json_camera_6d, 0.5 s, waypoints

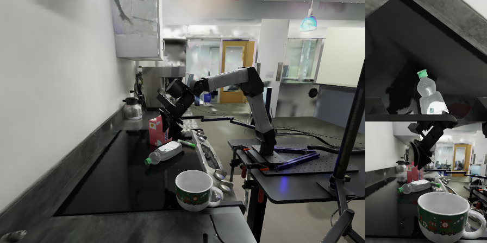R -68 54 811, -65 76 9, -54 -53 66, 46. Camera 441, 0 -96 -29
{"arm": {"position": [-0.068, 0.054, 0.811], "rotation": [-0.545, -0.375, -0.750, -0.535, -0.533, 0.655], "gripper": 0.046}}

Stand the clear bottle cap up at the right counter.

{"arm": {"position": [-0.114, 0.102, 0.807], "rotation": [-0.447, -0.152, -0.882, -0.699, -0.556, 0.450], "gripper": 0.046}}
